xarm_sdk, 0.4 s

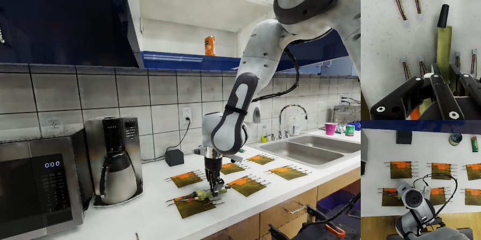R 438 138 23, 0 0 -100, -99 17 0, 18. Camera -46 487 424, 91 -39 -13, -40 -91 -5
arm.set_servo_cartesian([437.7, 137.7, 23.1, 179.7, 0.2, -99.9])
arm.set_gripper_position(175)

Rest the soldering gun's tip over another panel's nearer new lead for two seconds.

arm.set_servo_cartesian([437.3, 136.9, 24.1, 179.8, 0.2, -99.9])
arm.set_gripper_position(465)
